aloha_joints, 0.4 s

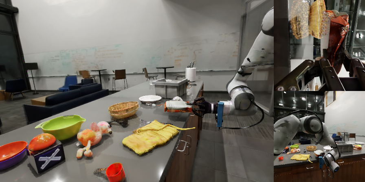R joints -36 39 8 -119 98 98 -68, 626 -49 77, 64 77 0, -1 0 100, 27. Camera -17 562 377, 90 -37 -21, -39 -92 -6
[-0.637, 0.672, 0.148, -2.069, 1.711, 1.712, -1.192, 0.31]

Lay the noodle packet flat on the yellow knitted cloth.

[-0.645, 0.631, 0.153, -2.117, 1.727, 1.701, -1.191, 0.00]
